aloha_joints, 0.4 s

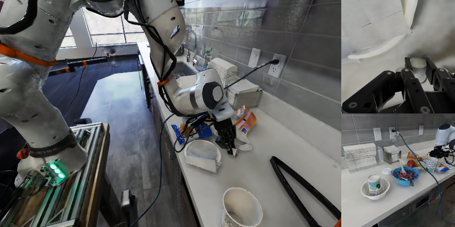R joints 13 40 -20 -114 -46 165 98, 645 -83 19, 26 -38 -89, 82 57 0, 25. Camera 315 -445 496, 17 81 -55, 97 -23 -3
[0.231, 0.695, -0.341, -1.997, -0.795, 2.887, 1.710, 0.28]

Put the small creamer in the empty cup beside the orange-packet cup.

[0.195, 0.514, -0.331, -2.099, -0.770, 2.831, 1.602, 0.01]
